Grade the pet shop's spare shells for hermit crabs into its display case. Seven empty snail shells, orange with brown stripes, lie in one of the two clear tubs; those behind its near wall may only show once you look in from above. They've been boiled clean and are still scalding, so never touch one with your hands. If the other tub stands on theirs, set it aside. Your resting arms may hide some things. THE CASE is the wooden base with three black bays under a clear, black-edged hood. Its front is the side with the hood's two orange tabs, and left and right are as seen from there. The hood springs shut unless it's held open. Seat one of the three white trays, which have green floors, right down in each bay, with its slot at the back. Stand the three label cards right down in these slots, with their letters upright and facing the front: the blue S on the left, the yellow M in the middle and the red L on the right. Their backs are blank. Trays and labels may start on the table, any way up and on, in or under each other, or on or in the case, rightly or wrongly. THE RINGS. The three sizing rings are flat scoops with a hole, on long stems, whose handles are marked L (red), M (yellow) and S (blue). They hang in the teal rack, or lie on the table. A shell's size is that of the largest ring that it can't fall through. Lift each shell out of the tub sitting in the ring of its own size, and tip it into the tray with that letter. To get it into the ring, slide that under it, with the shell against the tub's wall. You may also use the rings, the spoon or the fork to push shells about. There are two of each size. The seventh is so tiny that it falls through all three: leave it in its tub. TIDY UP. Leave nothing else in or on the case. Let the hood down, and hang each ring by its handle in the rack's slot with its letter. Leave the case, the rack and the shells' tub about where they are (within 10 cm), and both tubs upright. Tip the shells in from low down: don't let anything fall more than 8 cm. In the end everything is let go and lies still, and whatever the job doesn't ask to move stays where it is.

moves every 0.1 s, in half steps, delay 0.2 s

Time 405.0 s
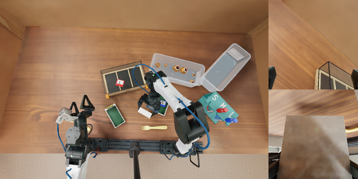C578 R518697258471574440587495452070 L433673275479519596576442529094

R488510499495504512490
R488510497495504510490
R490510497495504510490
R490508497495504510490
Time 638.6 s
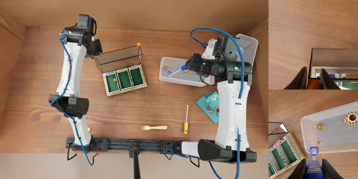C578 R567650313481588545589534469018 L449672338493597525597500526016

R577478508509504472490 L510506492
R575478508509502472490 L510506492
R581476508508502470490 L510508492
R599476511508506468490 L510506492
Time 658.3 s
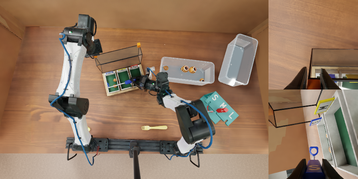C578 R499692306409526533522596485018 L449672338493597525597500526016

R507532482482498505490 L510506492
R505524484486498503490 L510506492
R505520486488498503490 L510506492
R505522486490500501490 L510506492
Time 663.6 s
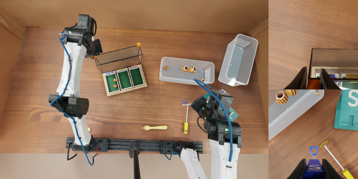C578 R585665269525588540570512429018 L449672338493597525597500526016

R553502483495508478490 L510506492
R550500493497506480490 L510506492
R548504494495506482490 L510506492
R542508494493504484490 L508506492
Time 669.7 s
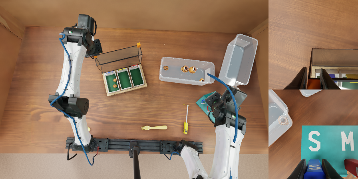C578 R607673274543584534564499423018 L449672338493597525597500526016

R498516496 L510508492
R498514494 L510506492
R498514494 L510506492
R498514494 L510506492
R498510494 L510506492
R498508494 L510506492
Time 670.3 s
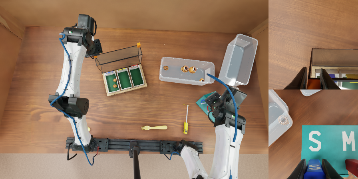C578 R607674274542584534564500423018 L449672338493597525597500526016

R500504496 L510508492
R500502498 L510506492
L510506492
L510506492
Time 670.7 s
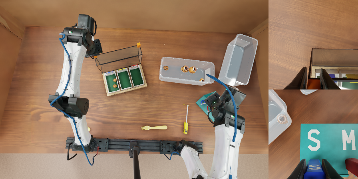C578 R607675274542584534563499423018 L449672338493597525597500526016

L510506492
L510506492
R498500498500500500529 L510506492
R500500498500500500530 L510506492
R498500498500500500520 L510506492
L510508492
L510506492
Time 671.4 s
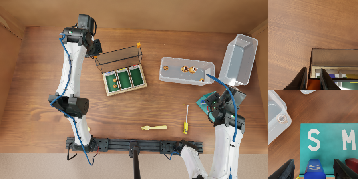C578 R607675274542584534563499423046 L449672338493597525597500526016

L510508492
R500480502504500498500 L510506492
R500462506506500496500 L510508492
R494438502508500496500 L510506492
R490416501512502495500 L508506492
R494398494514500493500 L510506492
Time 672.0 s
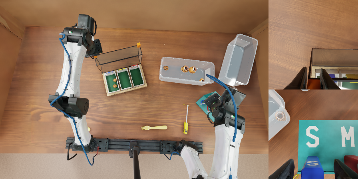C578 R606675272541586531563498423046 L449672338493597525597500526016

R499394488512500493500 L510506492
R525418473510500494500 L510506492
R546444462510496494500 L508506492
R546466462506494496500 L510506492
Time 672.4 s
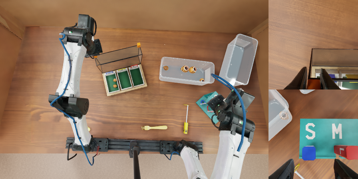C578 R605663269541585532563499423046 L449672338493597525597500526016

R531502474504488498500 L510506492
R519530487502486498500 L510506492
R513550489502488500500 L510506492
R506538494500490500500 L510506492
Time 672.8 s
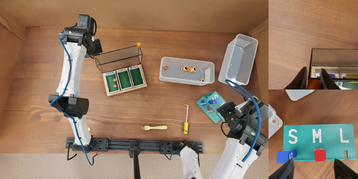C578 R613662261543584534562499422046 L449672338493597525597500526016

R506528502502492500500 L510508492
R511520511504494498500 L510506492
R511524511 L510506492
R509524512 L510506492
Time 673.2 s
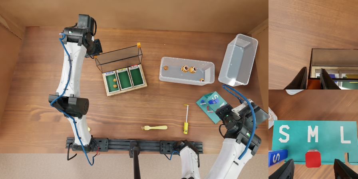C578 R615669260541584534565499424046 L449672338493597525597500526016

R506520508 L508508492
R506516508 L510506492
R508514510 L510506492
R508516510 L510506492
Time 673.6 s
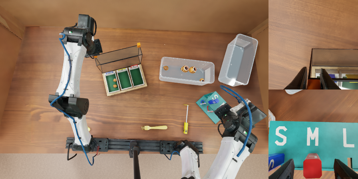C578 R615672261542584534565499424046 L449672338493597525597500526016

R508518510 L510508492
R508516508 L510506492
R506510506 L510506492
R504506504 L510506492
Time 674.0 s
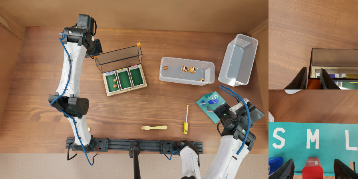C578 R616674262542584535565499424046 L449672338493597525597500526016

R504502506 L510506492
R504500506 L510506492
R504500506 L510506492
R504500506 L510506492
R504500504 L510506492
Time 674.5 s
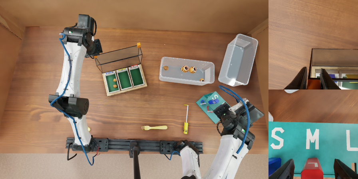C578 R617675262541584535565499424046 L449672338493597525597500526016

L510506492
L510506492
L510508492
L510506492
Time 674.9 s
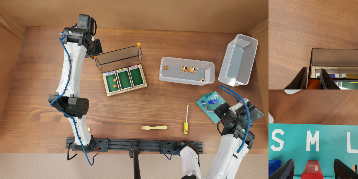C578 R617675262541584535565499424046 L449672338493597525597500526016

L510508492
L510506492
R500500500500500500462 L510506492
R500500500500500500462 L510506492
R500500500500500500482 L510506492
R500500498500500498491 L510506492
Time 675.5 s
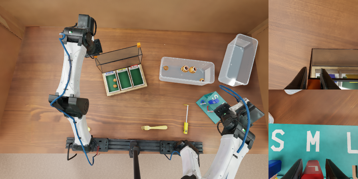C578 R617675263541584536566500425022 L449672338493597525597500526016

R500500498500500498491 L510506492
R500500498500500498491 L510508492
R504482504502500496490 L508506492
R508462508506500494490 L510506492
R504454504506500494490 L510506492
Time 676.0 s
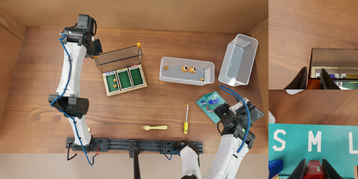C578 R617675263541584536566500425018 L449672338493597525597500526016

R498444498506500494490 L510506492
R479450483504500494490 L510506492
R462456470504500494490 L510506492
R450454456504502494490 L510508492
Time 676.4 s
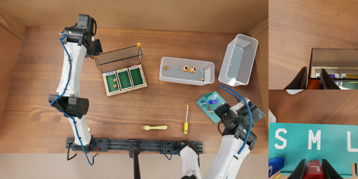C578 R615673261540584536566500425018 L449672338493597525597500526016

R444456453 L510506492
R450464462502502498490 L510506492
R447464477502496500490 L510506492
R437460487502488500490 L510506492
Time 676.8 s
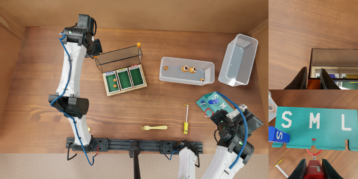C578 R607668254541584536567499426018 L449672338493597525597500526016

R435444515506476498490 L510508492
R440434537510470495490 L510506492
R460444534508478496490 L510506492
R458454534504476498490 L510506492
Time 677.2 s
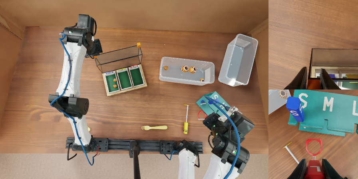C578 R596664253535585539576499435018 L449672338493597525597500526016

R450454541504472500490 L510506492
R458456536504476500490 L510506492
R456454540504474500490 L510508492
R450452547504470500490 L510506492
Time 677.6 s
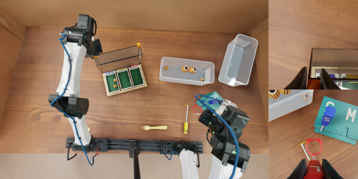C578 R588659260528584546586499449018 L449672338493597525597500526016

R458458540506474500490 L510506492
R466462548504476500490 L510506492
R469460562504474500490 L510506492
R473460559506476502490 L508508492
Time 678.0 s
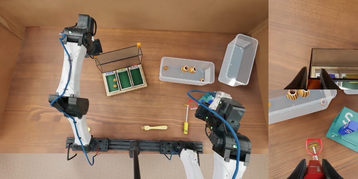C578 R582655267521585549593499463018 L449672338493597525597500526016

R481466567506478502490 L510506492
R488466577506480502490 L510506492
R492464584508480500490 L510506492
R496470584506482502490 L510506492
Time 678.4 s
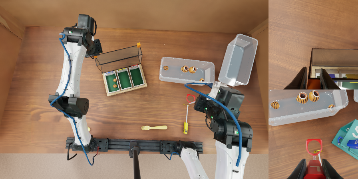C578 R580653276516586549596499471018 L449672338493597525597500526016

R500470586506484502490 L510506492
R505466592508486502490 L510508492
R503470566508490502490 L510506492
R505472566508490502490 L510506492
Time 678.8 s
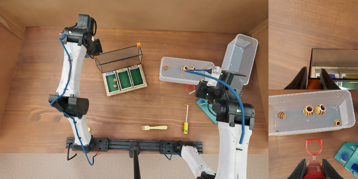C578 R581652290513586550598498478018 L449672338493597525597500526016

R508468574508490502490 L510506492
R511470592508488502490 L510506492
R505476568506490502490 L510506492
R503498556506490500490 L510508492
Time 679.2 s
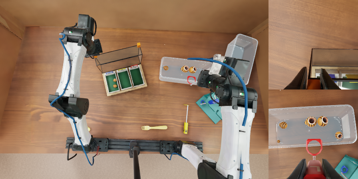C578 R583650303510585551599499483018 L449672338493597525597500526016

R503516552508492500490 L510506492
R502514540506494502490 L508506492
R497534520 L510506492
R496546508496498502490 L510506492
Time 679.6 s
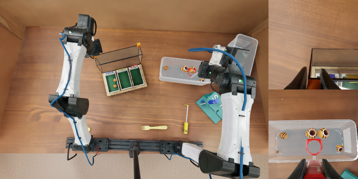C578 R584652311509584554599498486018 L449672338493597525597500526016

R494552504494498502490 L510506492
R494546502494498502490 L510506492
R494534504 L510506492
R494528504496498502490 L510506492
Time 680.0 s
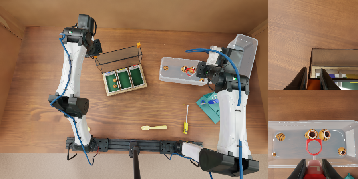C578 R585658313509584553599498486018 L449672338493597525597500526016

R494524504 L510506492
R494524504494498502490 L510506492
R492524504494498502490 L510506492
R492524506494498502490 L510506492
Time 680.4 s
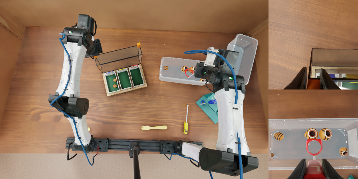C578 R585662313508585552599498487018 L449672338493597525597500526016

R494524504 L510508492
R494520504 L510506492
R494514502 L510506492
R494508502 L510506492
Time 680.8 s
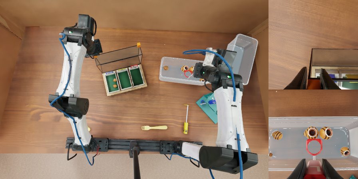C578 R585665314508586551599499487018 L449672338493597525597500526016

R494506502 L510506492
R492506502 L510506492
R492506502 L510506492
R496506502 L510506492
R496504502 L510506492
R496502502 L510506492
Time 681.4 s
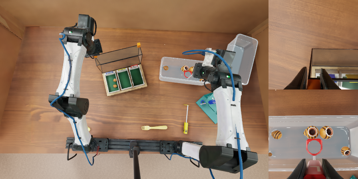C578 R585666314508586550599499487018 L449672338493597525597500526016

R496500502 L510506492
R496498500 L510508492
L510506492
L510506492
L510506492
R498504502498500500490 L510508492
R498510504 L510506492
R498524506494498502490 L510506492
R499536510490498503490 L510506492
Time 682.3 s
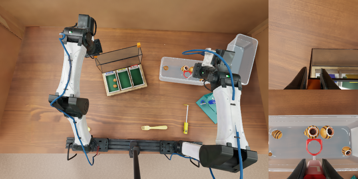C578 R584667314507587549599499487018 L449672338493597525597500526016

R499544510490498503490 L510506492
R501538510492500502490 L508506492
R500522508 L510506492
R500520504496500502490 L510506492
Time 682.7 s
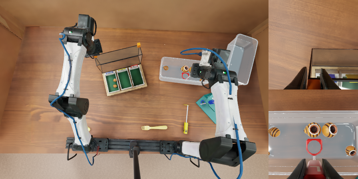C578 R584674316506589545599500487018 L449672338493597525597500526016

R500520504494500502490 L510506492
R500522504494500500490 L508506492
R500520504 L510506492
R502514506498500500490 L510506492
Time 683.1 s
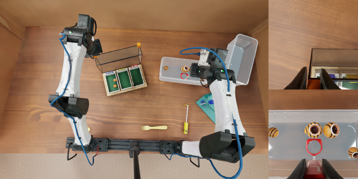C578 R584677316505590543599500488018 L449672338493597525597500526016

R502514504496500500490 L510506492
R502518504 L510506492
R502510504 L510506492
R502510502 L510506492
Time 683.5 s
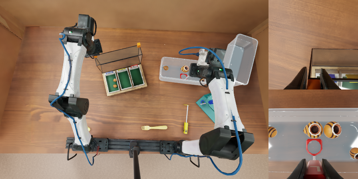C578 R584679317505591542599501488018 L449672338493597525597500526016

R502512502 L510506492
R502510502 L510506492
R500512502 L510506492
R500512502 L510506492
R502510502 L510506492
R502510502 L510506492
R502510502 L510506492
R500510500 L510506492
R500510498 L508506492
R500510498 L510506492
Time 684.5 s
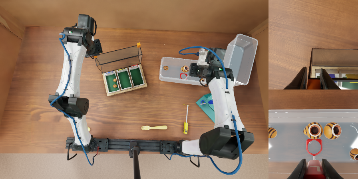C578 R584679317505591542599501488018 L449672338493597525597500526016

R500510498 L510506492
R502506506500500500490 L510506492
R505502514504500498490 L510506492
R505498522508500498490 L510506492
R505492524510500497490 L510506492
R505484526514500497490 L510506492
R506476530518500497490 L510506492
R503472528518500497490 L510506492
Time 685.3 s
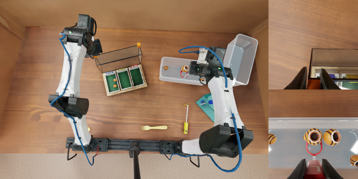C578 R585679321505589546599500488018 L449672338493597525597500526016

R503468520516500497490 L510506492
R501472512512500499490 L510506492
R500474506508500500490 L510506492
R498468502510500499490 L510506492
